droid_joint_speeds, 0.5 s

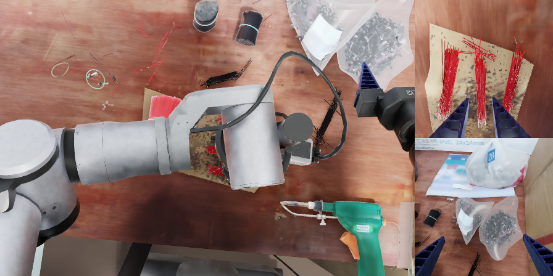R joints -10 -8 -7 -138 -15 87 -93, 436 -223 226, 80 12 -59, 15 -99 0, 103. L joints -60 20 -66 -87 52 85 104, 302 -20 30, 0 -9 -100, -100 1 0, 32. Camera 237 55 867, 10 -2 -99, 11 -99 3

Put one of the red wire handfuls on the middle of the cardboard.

[0.00, 0.00, 0.00, 0.00, 0.00, 0.00, 0.00, 0.00, 0.02, -0.02, -0.02, 0.06, -0.02, -0.05, 0.02, 0.69]
